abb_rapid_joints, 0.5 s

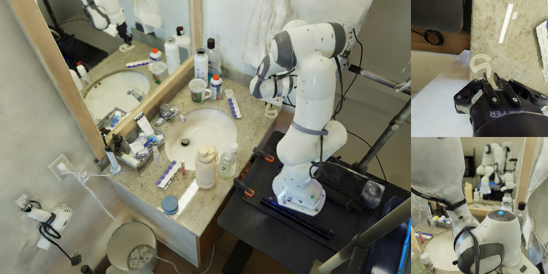R joints -32 21 -18 -144 6 173 27, 287 -401 49, 1 -16 -99, 99 11 0, 26. Camera -1 673 1193, 32 -50 -81, -84 -54 0
MoveAbsJ [-32.3,20.9,-18.4,-144.5,5.8,172.8,27.3], vmax, fine, tool0;
g_MoveTo 26.4;

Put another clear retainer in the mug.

MoveAbsJ [-35.0,26.2,-15.3,-141.6,8.4,175.8,27.1], vmax, fine, tool0;
g_MoveTo 27.3;
